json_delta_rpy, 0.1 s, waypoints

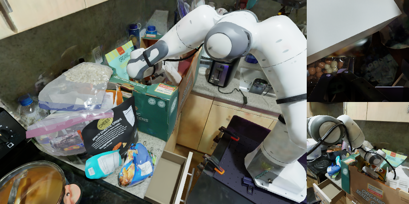R 593 -5 38, -36 16 -92, -26 93 27, 76. Camera 184 535 727, 43 -60 -68, -81 -58 0

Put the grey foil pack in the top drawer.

{"arm": {"position": {"x": -2.8, "y": 3.9, "z": -10.8}, "rotation": {"roll": 1.4, "pitch": -0.5, "yaw": 1.0}, "grip": 0.88}}
